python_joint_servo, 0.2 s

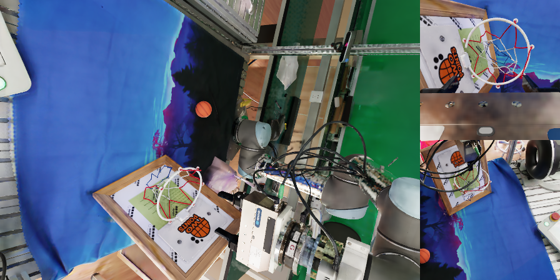R joints 6 -79 61 -73 -90 -4, 543 175 325, 1 1 -100, 18 -98 0, 89. Camera 990 -37 579, -81 10 -58, -59 -18 79
arm.servo_j([0.102, -1.370, 1.065, -1.280, -1.566, -0.073])
arm.gripper.move(0.089)

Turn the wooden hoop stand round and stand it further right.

arm.servo_j([0.225, -1.248, 0.792, -1.070, -1.652, -0.059])
arm.gripper.move(0.078)
